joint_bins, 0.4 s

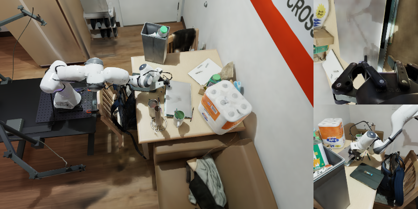R joints -21 63 27 -79 -82 160 -25, 823 28 53, 57 -8 -82, -81 11 -57, 58. Camera 608 -884 1504, 6 46 -89, 99 -13 1

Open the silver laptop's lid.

129 128 127 128 129 129 128 165
